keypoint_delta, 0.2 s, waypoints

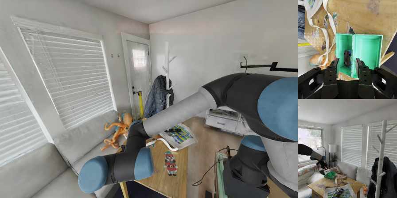R -143 476 355, 7 73 68, -3 68 -73, 31. Camera 617, -2 36 93, 100 6 0

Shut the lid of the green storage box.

R486556448493479511493480525
